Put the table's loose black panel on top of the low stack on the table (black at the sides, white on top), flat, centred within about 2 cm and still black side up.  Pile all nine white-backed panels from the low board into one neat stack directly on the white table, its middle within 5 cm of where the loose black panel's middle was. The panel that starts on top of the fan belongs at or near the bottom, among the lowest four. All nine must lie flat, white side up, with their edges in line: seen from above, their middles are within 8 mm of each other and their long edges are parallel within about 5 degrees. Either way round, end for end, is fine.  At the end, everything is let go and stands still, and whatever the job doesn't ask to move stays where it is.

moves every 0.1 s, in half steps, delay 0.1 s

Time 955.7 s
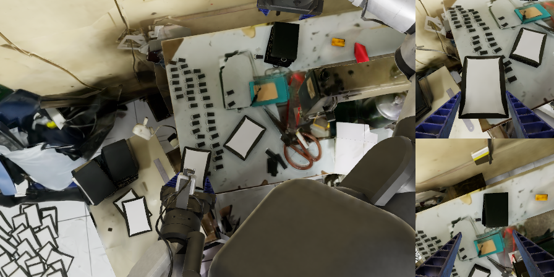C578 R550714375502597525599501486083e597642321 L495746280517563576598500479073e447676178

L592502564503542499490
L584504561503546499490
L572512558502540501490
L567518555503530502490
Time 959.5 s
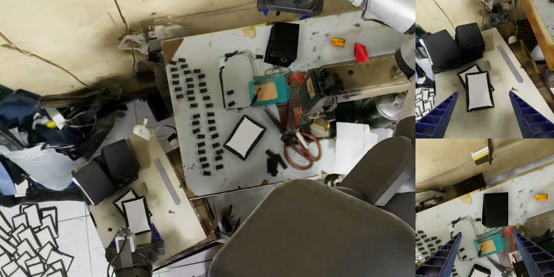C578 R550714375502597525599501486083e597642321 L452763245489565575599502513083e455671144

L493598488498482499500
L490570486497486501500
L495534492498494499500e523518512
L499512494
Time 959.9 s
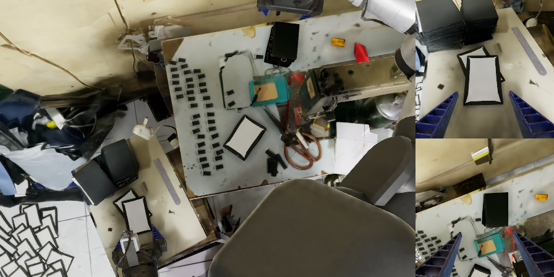C578 R550714375502597525599501486083e597642321 L450780243481566573597502524083e470683147

hold
hold
hold
L498512503
L497522505
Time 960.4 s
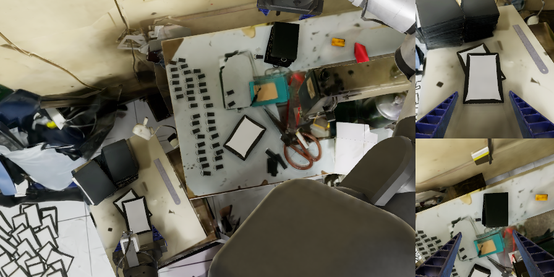C578 R550714375502597525599501486083e597642321 L450781243481566573597502524083e470684148

L496520507
L496518502
L499512502
L500508500
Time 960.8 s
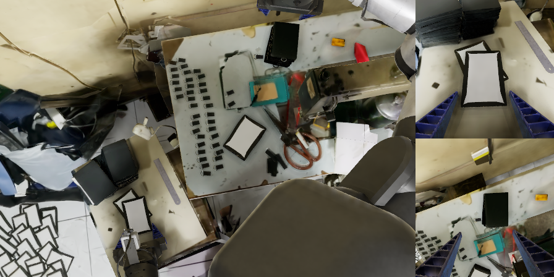C578 R550714375502597525599501486083e597642321 L449785244481566573597502524083e473686151

L500504500
hold
hold
hold
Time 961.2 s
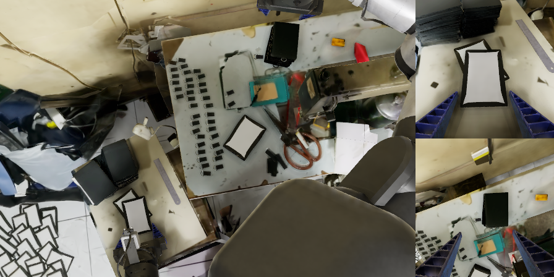C578 R550714375502597525599501486083e597642321 L449786244481566572597502524083e473687152

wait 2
L500500500500498500478
L500500500500498500478
L499500502500500500487
L499500502500500500490
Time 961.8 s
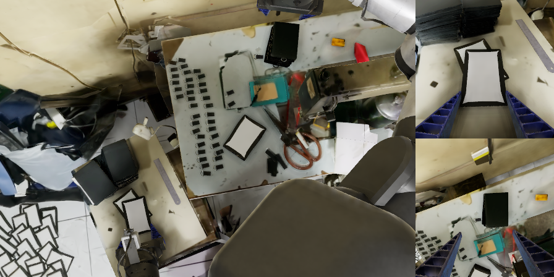C578 R550714375502597525599501486083e597642321 L450786244481566572597502524072e474687152

L499500502500500500490
L500500500500500500490
L500492500
L500482500
L499466502
L501456503
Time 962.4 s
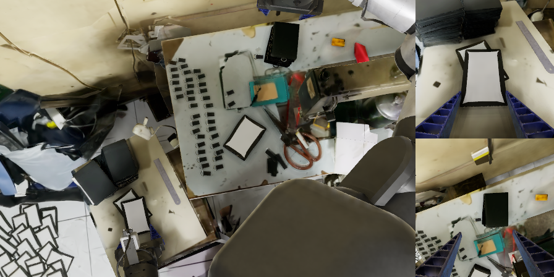C578 R550714375502597525599501486083e597642321 L449783243480567572597502525072e471686150

L502470504
L506490506
hold
hold
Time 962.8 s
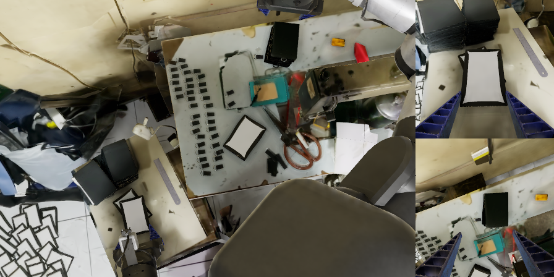C578 R550714375502597525599501486083e597642321 L449779244481566572597502524072e466682148

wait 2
L501472503500502500490
L503444502500504500490
L510404511502508501490
L521382516503510499490
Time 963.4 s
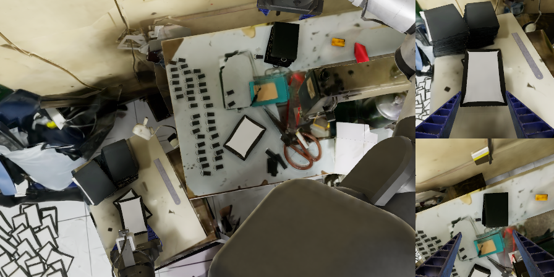C578 R550714375502597525599501486083e597642321 L449771244481567572597502523072e460677146

L542380534503512499490
L561392546503512499490
L583424560504530498490
L592452568504544498490
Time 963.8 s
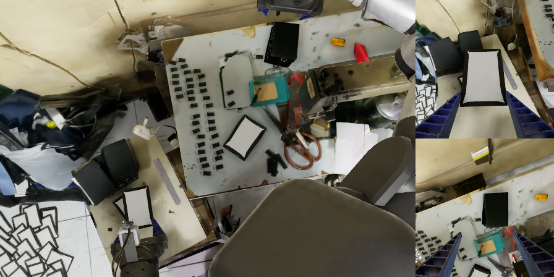C578 R550714375502597525599501486083e597642321 L458750250489566574599501514072e448667147

L596476573504542498490
L603488577504536498490
L605498577504534498490
L601498576503534499490
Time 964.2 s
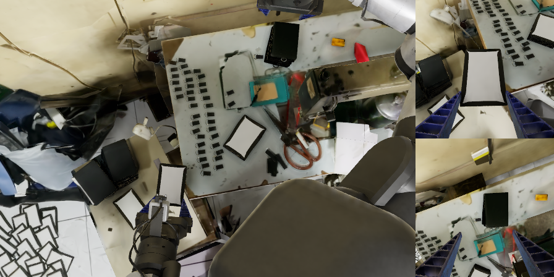C578 R550714375502597525599501486083e597642321 L479745265511565576599500486072e442668163

L599498575503534499490e492508616
L599498575503534499490
L599502572502536501490
L597502574504538500490
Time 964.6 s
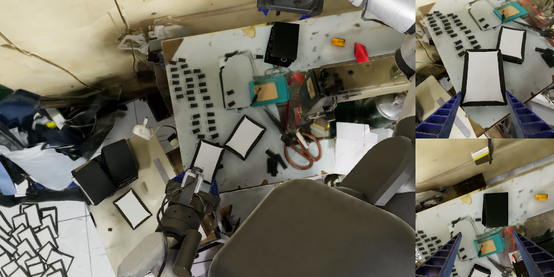C578 R550714375502597525599501486083e597642321 L501745281530563571592499462072e442670186

L590510571504536500490
L578518567502532501490
L555528552502518501490
L536536540
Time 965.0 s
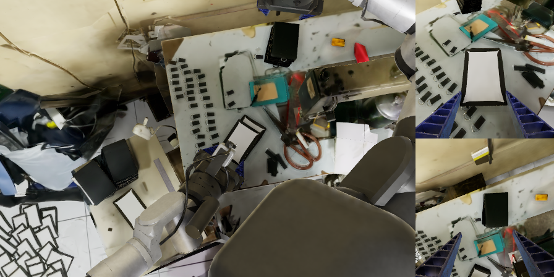C578 R550714375502597525599501486083e597642321 L520748295547561563581499441072e448668209

L519534519
L511522509
L501514503
L503504499
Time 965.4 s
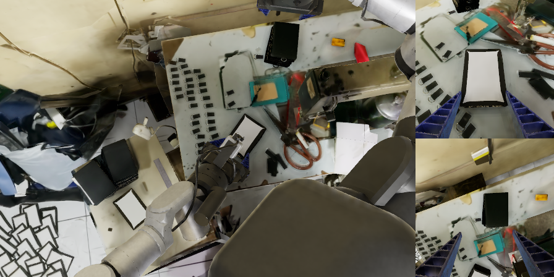C578 R550714375502597525599501486083e597642321 L523753299547562563580500440072e455670214

hold
hold
hold
L501500498500500500514
L501500498500500500512
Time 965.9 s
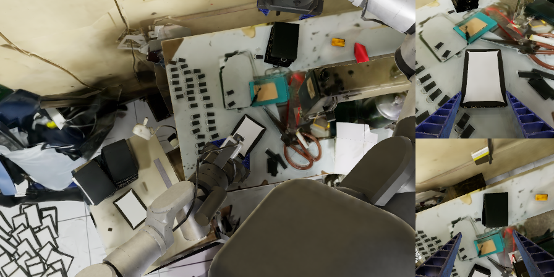C578 R550714375502597525599501486083e597642321 L524753299547561563580499440072e455671214

L500500500500500500508
hold
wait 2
L494488494
L489478488
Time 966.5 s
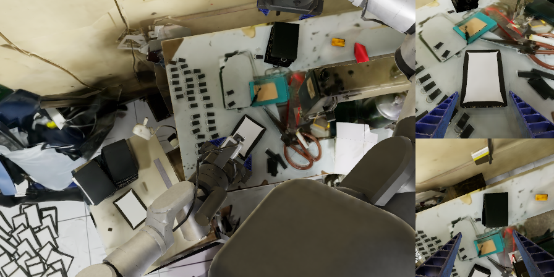C578 R550714375502597525599501486083e597642321 L523753298547562563580500440083e454670213

L465470473
L448466459
L436476455499478502500
L443486456499460502500
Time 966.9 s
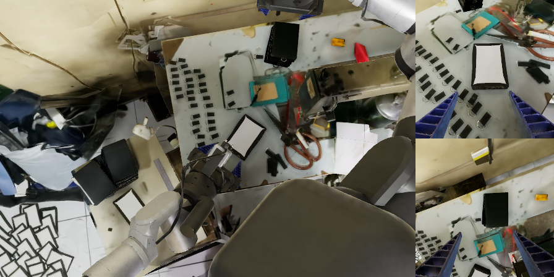C578 R550714375502597525599501486083e597642321 L514748293544562565582501443083e447667205

L432496443498452496500
L412498437497452498500
L399504431497452501500
L401502432498454499500
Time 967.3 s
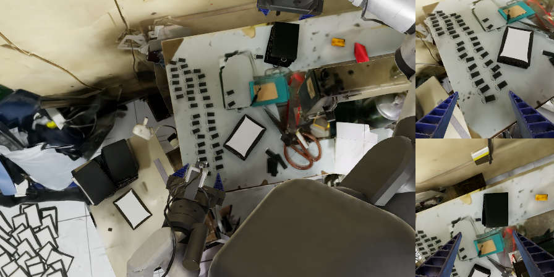C578 R550714375502597525599501486083e597642321 L496747281520563575596501473083e446674182

L399506428498454499500
L398504430500454500500
L398506430497454501500e515490424
L395508431497452501500e513488439
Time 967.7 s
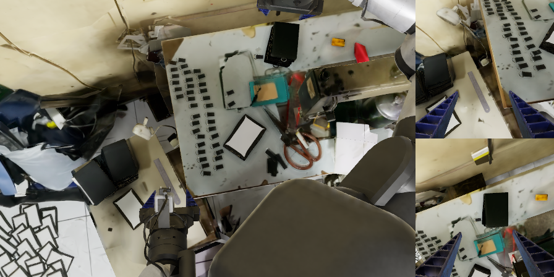C578 R550714375502597525599501486083e597642321 L474748266494564577600502507083e449676161

L412516441499452502500
L426530448497450501500
L440564457497458501500
L442594461499466502500
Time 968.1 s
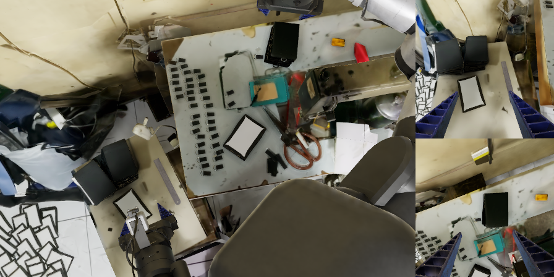C578 R550714375502597525599501486083e597642321 L456753255468564569592503540083e456678154

L464620470497470501500
L483628482494470501500
L496602491496478500500
L495572490497486501500
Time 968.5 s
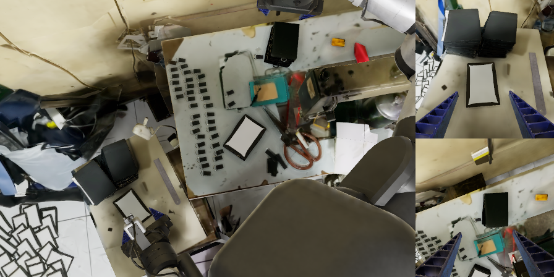C578 R550714375502597525599501486083e597642321 L450775251453565560581504559083e469688158

L494534494499492502500
L500512496
hold
hold
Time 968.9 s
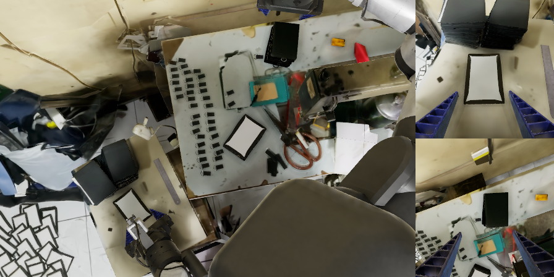C578 R550714375502597525599501486083e597642321 L450782250450565557578505562083e474691163

hold
L498510503
L497522505
L496522507
L495516504
L497510505
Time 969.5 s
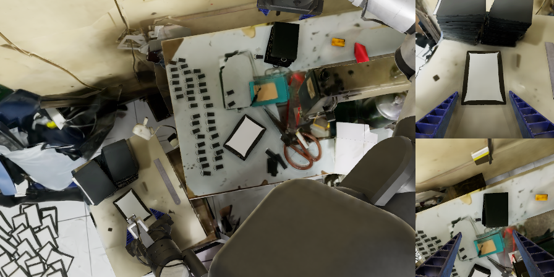C578 R550714375502597525599501486083e597642321 L449786251450565557578505563083e475692165

L498506506
L500502504
L498500503
L501500503
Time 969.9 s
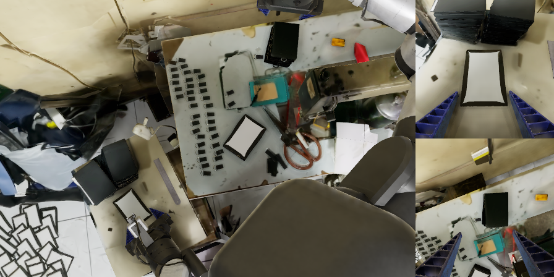C578 R550714375502597525599501486083e597642321 L449787251450565557578505563083e475692166

hold
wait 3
L499500502502500501479
L499500502502500501479
L501502498500500500488
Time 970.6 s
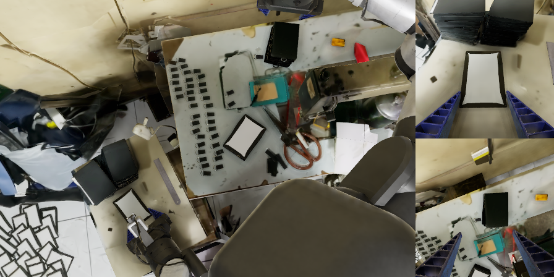C578 R550714375502597525599501486083e597642321 L449787252450564558578504563073e475692166

L501502498500500500490
L501502498500500500490
L501500498500500500490
L501492498
L501482498
L497466501
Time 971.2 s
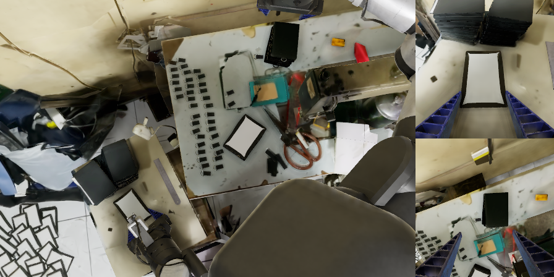C578 R550714375502597525599501486083e597642321 L449786251450565558578505563072e475692166

L499456502
L499470502
L501488503
hold
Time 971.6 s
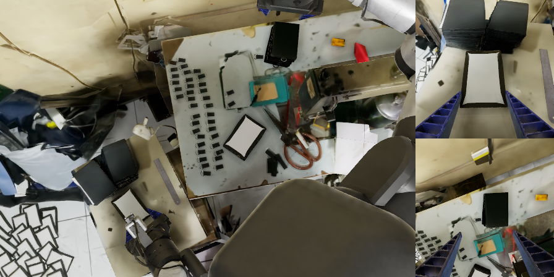C578 R550714375502597525599501486083e597642321 L449780251450564558578504563072e473690162

hold
hold
L500472500500504500490
L502444501500506500490
L509408508502510501490
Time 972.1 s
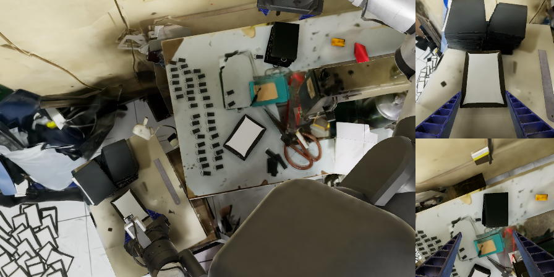C578 R550714375502597525599501486083e597642321 L448777251451565558579505561072e471689160

L516384512503512499490
L533382526504514498490
L551386539504514498490
L564418545504528498490
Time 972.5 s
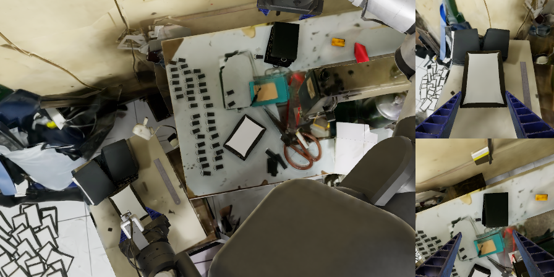C578 R550714375502597525599501486083e597642321 L453755253456565562584505555072e462683154

L565446546504540498490
L573470549503548499490
L584478558504550498490
L594490560504550498490
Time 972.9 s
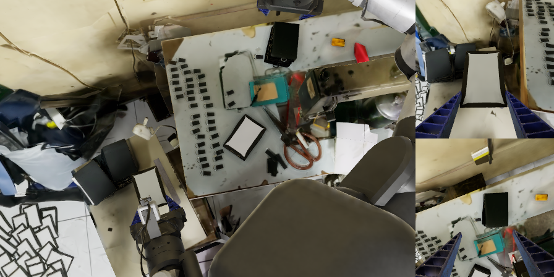C578 R550714375502597525599501486083e597642321 L468746263477565573596503528072e455680158

L600496566503550499490
L606500568501550498490
L602496570504550498490
L601498569503548499490
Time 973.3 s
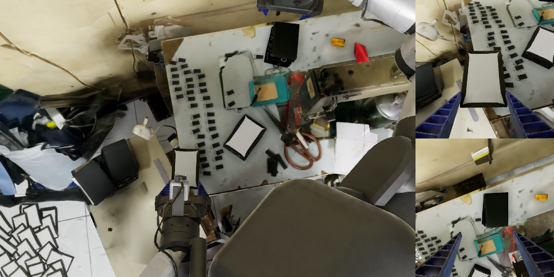C578 R550714375502597525599501486083e597642321 L489745276506564577600500492072e450678172

L599500568503548499490
L587500558504550500490
L567504547504552500490
L561512546502542501490
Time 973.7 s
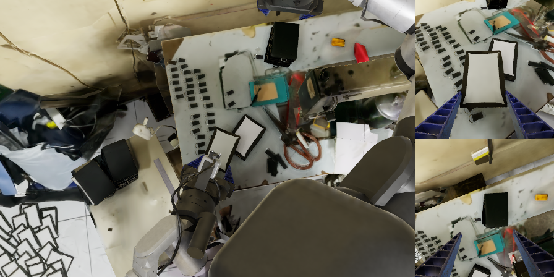C578 R550714375502597525599501486083e597642321 L510745289535562571590499457072e447674193

L557516548502532504490
L552528541502518501490
L537536535
L521532518
